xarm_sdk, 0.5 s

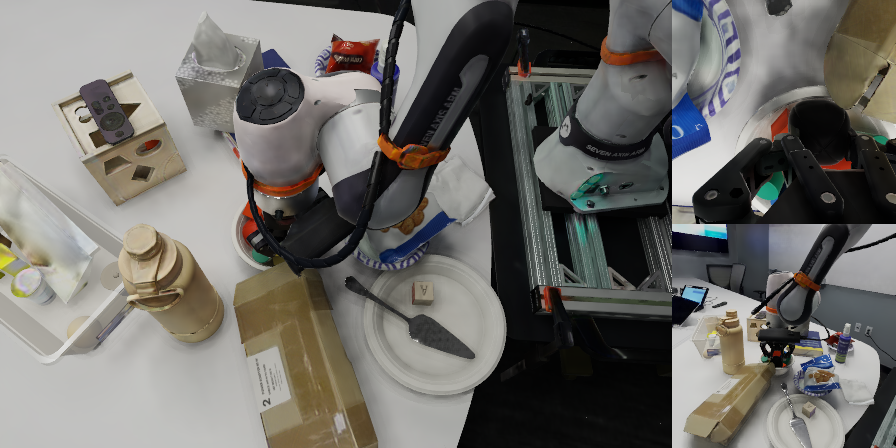R 472 186 62, 0 0 -100, 72 69 0, 38. Camera 384 514 776, 3 -46 -89, -100 -7 1
arm.set_servo_cartesian([471.9, 186.4, 62.1, -180.0, 0.1, 133.6])
arm.set_gripper_position(362)

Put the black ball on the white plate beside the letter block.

arm.set_servo_cartesian([478.7, 179.4, 85.2, -179.8, -0.1, 133.8])
arm.set_gripper_position(0)
